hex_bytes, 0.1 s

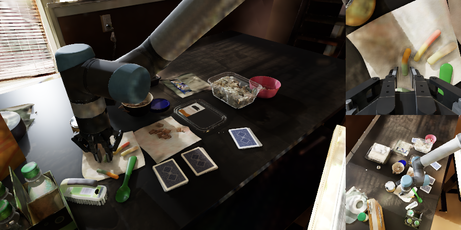R -205 449 444, 0 100 0, 100 0 2, 21. Camera 473, -2 58 81, 100 3 0

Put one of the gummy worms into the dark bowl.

8018017DF800800800FFF
